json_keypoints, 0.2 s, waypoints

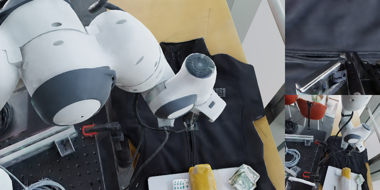R 564 165 48, 1 0 -100, 4 100 1, 8. Camera 368 -222 1113, 6 42 -91, 99 -15 0
{"arm": {"points": [562.8, 164.6, 168.4, 563.8, 151.4, 48.3, 565.0, 178.9, 48.4]}}

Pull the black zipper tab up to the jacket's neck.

{"arm": {"points": [570.7, 238.3, 167.4, 569.6, 228.3, 47.4, 570.7, 248.2, 47.4]}}
